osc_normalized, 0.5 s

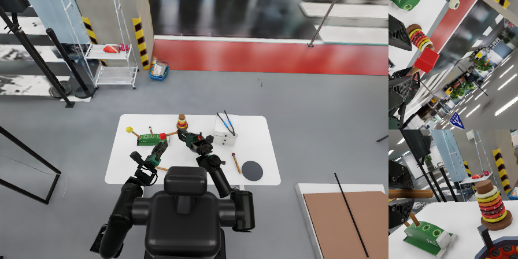R 558 66 210, 67 65 -36, -52 6 -85, 14. L 457 151 245, 94 -33 -12, -15 -70 70, 43. Camera -169 -22 1339, 55 -1 -83, 1 -100 2

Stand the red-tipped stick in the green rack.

[-0.082, 0.099, -0.037, 0.142, 0.212, 0.015, 1.00, 0.000, 0.000, 0.000, 0.000, 0.000, 0.000, 0.12]
